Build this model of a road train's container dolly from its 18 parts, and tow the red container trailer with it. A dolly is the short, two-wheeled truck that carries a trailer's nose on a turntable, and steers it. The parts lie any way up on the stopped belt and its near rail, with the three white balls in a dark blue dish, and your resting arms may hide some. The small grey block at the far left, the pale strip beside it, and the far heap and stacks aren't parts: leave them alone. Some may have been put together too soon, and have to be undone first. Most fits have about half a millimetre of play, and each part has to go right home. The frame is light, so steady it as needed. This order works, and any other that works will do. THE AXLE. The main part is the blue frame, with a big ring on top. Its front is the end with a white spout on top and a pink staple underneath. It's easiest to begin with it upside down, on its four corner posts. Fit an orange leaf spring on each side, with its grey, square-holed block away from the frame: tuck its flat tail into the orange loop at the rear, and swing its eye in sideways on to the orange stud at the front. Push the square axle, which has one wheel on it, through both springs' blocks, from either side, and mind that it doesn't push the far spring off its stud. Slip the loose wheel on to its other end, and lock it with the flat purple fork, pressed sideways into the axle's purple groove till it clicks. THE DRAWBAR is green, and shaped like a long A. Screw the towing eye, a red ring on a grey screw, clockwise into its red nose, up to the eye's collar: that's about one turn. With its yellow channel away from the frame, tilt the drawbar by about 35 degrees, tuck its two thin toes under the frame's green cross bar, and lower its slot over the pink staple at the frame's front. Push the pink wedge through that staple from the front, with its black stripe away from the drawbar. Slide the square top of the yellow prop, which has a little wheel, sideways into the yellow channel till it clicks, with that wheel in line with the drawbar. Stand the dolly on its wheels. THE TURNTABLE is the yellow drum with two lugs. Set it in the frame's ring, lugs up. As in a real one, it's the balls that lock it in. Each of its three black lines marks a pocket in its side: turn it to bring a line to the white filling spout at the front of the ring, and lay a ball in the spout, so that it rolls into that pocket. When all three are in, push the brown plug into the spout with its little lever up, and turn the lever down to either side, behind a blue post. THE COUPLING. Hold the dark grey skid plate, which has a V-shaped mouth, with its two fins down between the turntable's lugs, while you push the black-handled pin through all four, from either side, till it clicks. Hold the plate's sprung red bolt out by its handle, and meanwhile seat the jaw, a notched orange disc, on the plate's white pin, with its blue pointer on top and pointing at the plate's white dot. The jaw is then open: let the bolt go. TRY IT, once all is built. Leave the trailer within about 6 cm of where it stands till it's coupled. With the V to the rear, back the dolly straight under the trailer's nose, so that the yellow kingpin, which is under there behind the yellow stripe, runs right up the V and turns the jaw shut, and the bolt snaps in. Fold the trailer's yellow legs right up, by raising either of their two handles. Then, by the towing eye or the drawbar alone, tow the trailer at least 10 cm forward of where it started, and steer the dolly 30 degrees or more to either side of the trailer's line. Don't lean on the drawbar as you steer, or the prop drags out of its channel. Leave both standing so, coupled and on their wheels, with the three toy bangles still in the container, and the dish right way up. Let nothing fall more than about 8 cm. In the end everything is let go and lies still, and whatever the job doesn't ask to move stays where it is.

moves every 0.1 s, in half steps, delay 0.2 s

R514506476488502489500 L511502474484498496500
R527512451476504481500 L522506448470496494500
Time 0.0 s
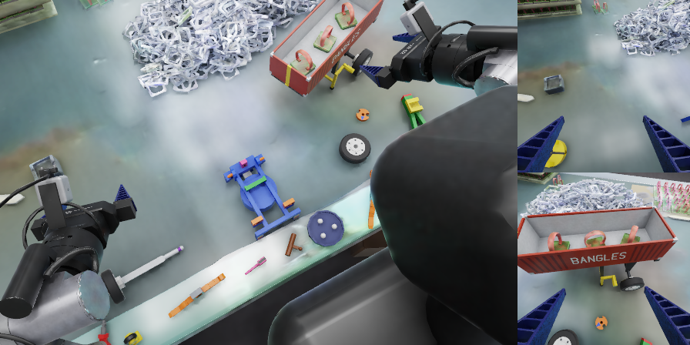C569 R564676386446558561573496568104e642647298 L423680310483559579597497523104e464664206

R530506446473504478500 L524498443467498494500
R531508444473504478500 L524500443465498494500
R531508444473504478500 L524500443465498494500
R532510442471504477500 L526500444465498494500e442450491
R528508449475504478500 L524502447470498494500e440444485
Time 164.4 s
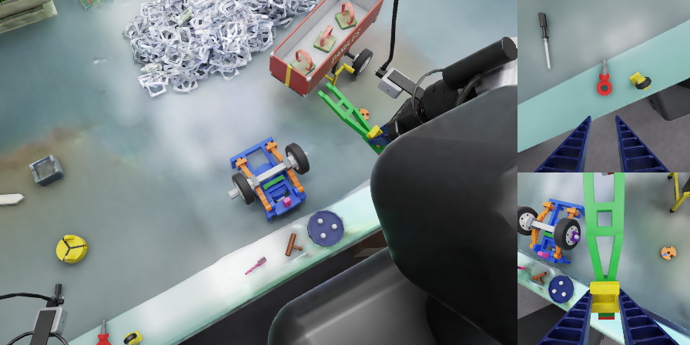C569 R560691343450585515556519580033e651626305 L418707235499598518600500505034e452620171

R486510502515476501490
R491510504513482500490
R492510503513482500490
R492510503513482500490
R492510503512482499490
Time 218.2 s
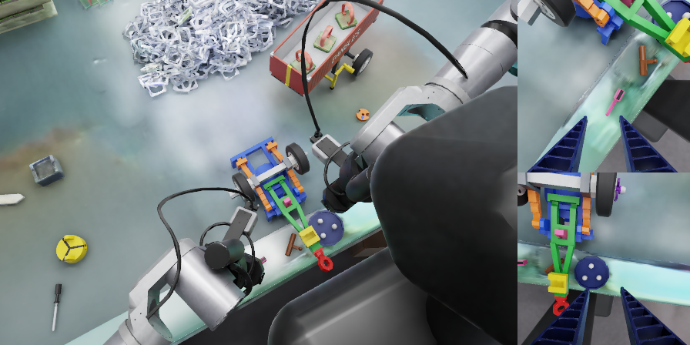C569 R545700315488598514577500563042e600608343 L493713281517595526592493462044e440644217

R546490550501492503500e584476480 L509490491487492516500
R541490548501492503500 L511488492488494514500
R543486544502492501500 L506492496495498506500
R549484545504492502500 Le484476523
R548486542503492504500 Le477470520
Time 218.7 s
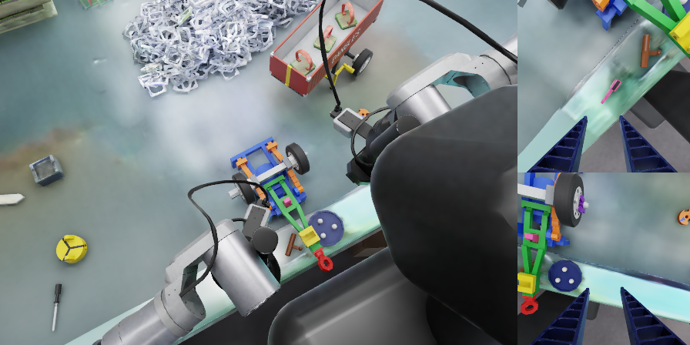C569 R556697328485598514571501570042e619600338 L496711279505598516595500468044e444650229

R551486537501492503500 L496498503
R553484541502492501500
R549484536502494501500
R529492522 Le486478515
R524494519502498501500 Le484474519
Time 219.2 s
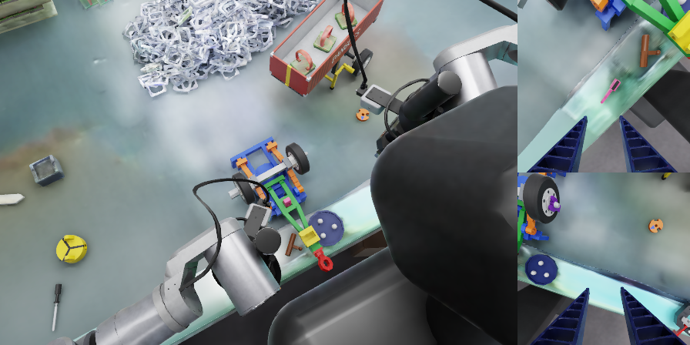C569 R568693338482597515564500577042e634592330 L495711279505599516595500468044e442646232

R523494521502494501500
R524496523
R518496518500498500500
R515496514 Le488480514
R512498511499498502500 Le487476516
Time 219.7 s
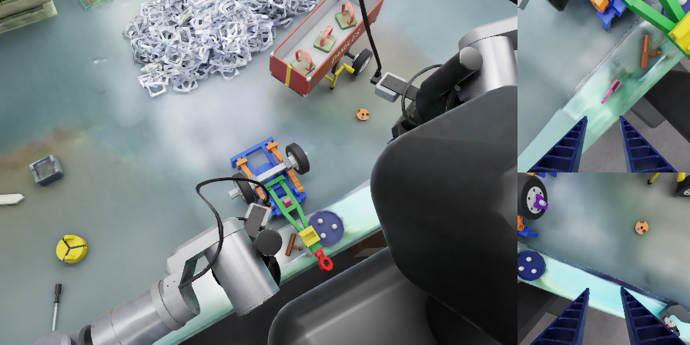C569 R574691343481597516561499579042e639588325 L495711279505598516595500468044e440644233

R511498510
R512498508
R510498507502500501500
R509498509
R508500506
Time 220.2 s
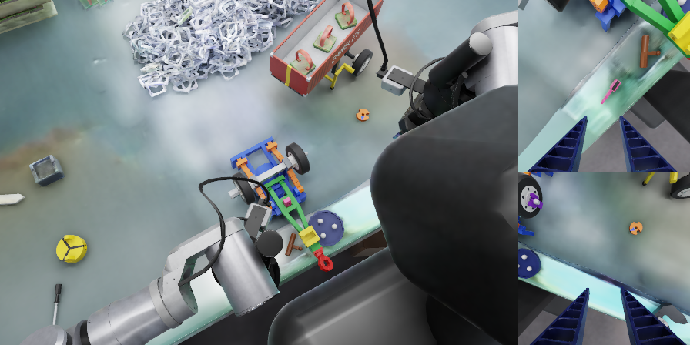C569 R576690346480597516560500580042e641587322 L495711279505598516595500468044e439642235

R504500502 Le493486510
Le495486511
hold
hold
hold
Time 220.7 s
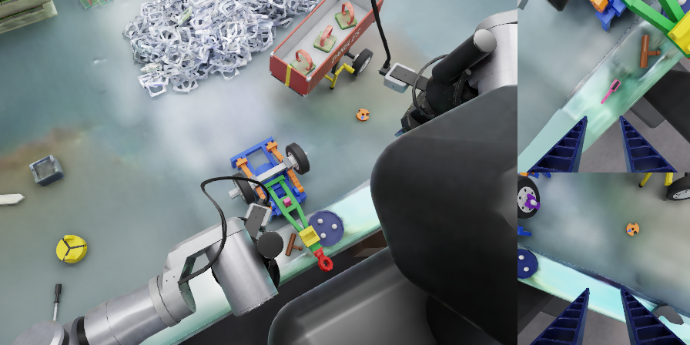C569 R577690347480597516560499580042e641587322 L495711279505598517595500468044e439641237

hold
L510512507493492501500
L518520514486488502500
L519522516486490502500
L508512511492494503500
L501504503495452497500e501500507
L497502501496408494500e500506487
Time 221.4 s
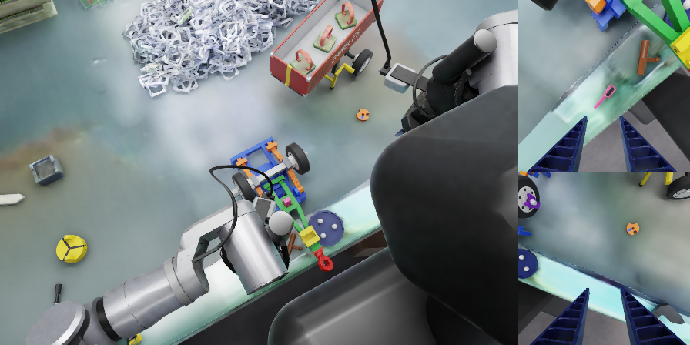C569 R577690347480597516560500580042e641586322 L499715281504600508597498474044e443645241

L496502503497396492500
L498502499496394491500
L500500500496394491500
L502500501497394492500e508518475
L503500499498396490500e505512476
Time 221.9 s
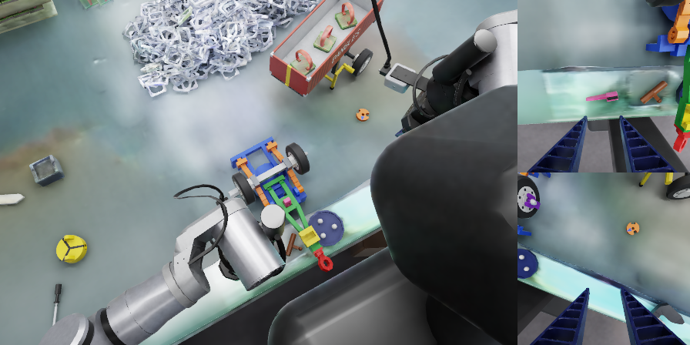C569 R577690347480597516560500580042e641586322 L498715281503600508577493563044e445649237

L500500500497398492500
L500502500496396491500
L503500499496396489500
L501500498496396489500e515518474
L503500499496396489500e514514480
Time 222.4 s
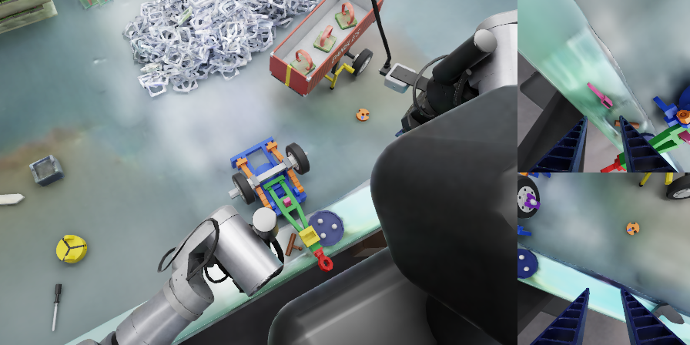C569 R577690347480597516560500580042e641586322 L499715281503600508488492599044e450655230

L504506504495438497500
L512510504493482501500
L509512509492494503500e492488538
L507510508495494502500e482480540
L503508508496496503500
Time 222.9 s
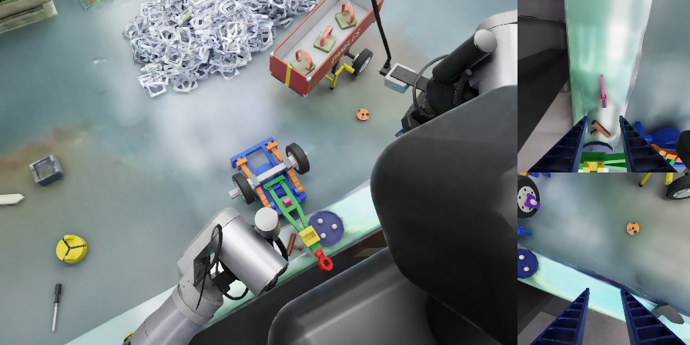C569 R577690347480597516560500580042e641586322 L501716282503600504442499582044e454659230

L504510504495496502500
L506510505493496501500e494486535
L504506504e482476536
L497502505
hold
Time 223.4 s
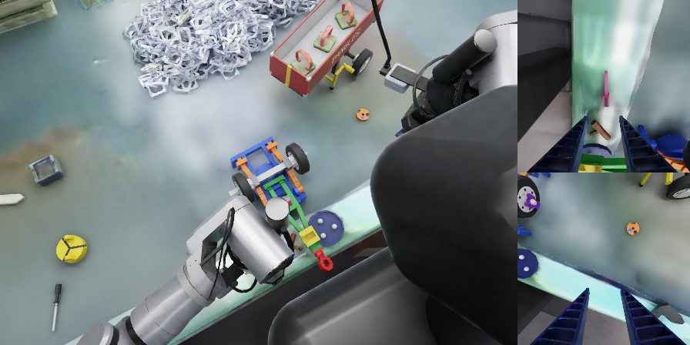C569 R577690347480597516560500580042e641586322 L502718283502600500439501580044e452656237

hold
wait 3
L499520502501500503500
L499534502504500506500
L504532497
L504526496e493490510
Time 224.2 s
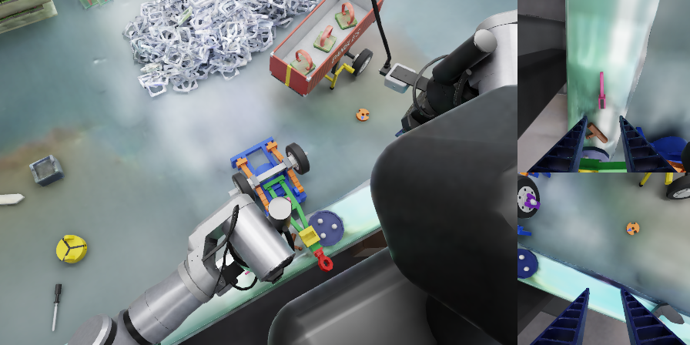C569 R577690347480597516560500580042e641586322 L502721284500600502440498580044e451654239

L503524499e489486512
L496520503501500503500
L499514502
L500512500
L501514498
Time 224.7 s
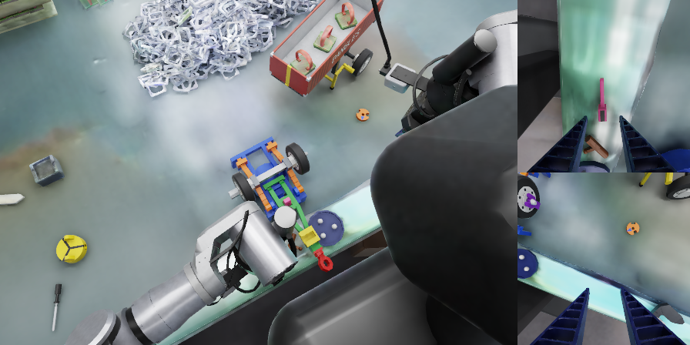C569 R577690347480597516560500580042e641586322 L502727284499600502439497579044e450654239

L501514498e495494509
L503514499e495492511
L497508501
L498504499
hold
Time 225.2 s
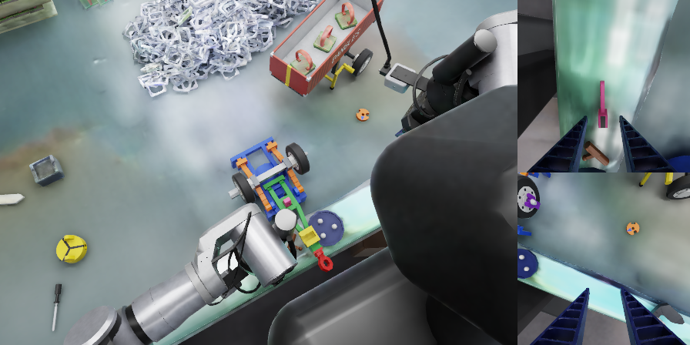C569 R577690347480597516560500580042e641586322 L502730284499600502439498579044e450653240

hold
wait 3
L500500500502500501460
L500500500502500501460
L503500499500500500471
L503500499500500500490
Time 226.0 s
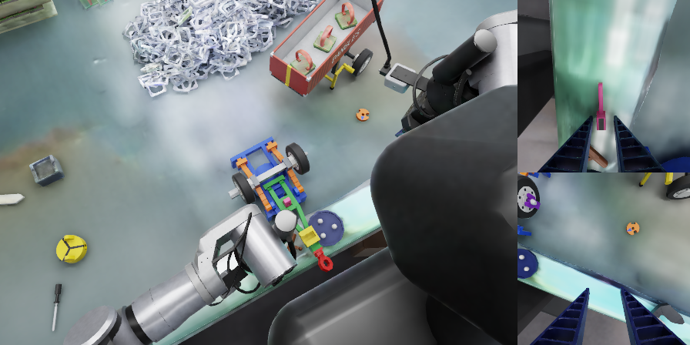C569 R577690347480597516560500580042e641587322 L502730284498600503439497579011e450653240

L503500499500500500491
L501500498500500500491
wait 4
R486510475492506503500 L500474500500502500491
R472518450484514505500 L502448501500504500491
R471518447484512505500 L502448510
R472516450484512505500 L504452511500516500491
R466518443479516505500 L504450509500528500491e484460541
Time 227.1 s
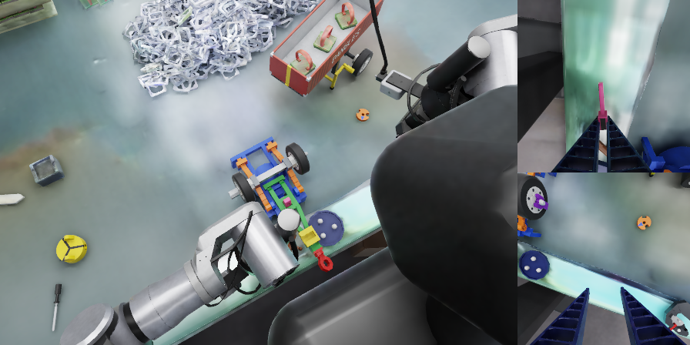C569 R573693340478597510566508575042e640588324 L503723283498600502441497580011e449651243

R472516450482514504500 L503456513502524501491e482458540
R472516450484512505500 L505468512502524501491
R468520443479516505500 L510474512500528500491
R473516451483512503500 L508480511500524500491
R474516453483512503500 L511484514500524500491e496466538
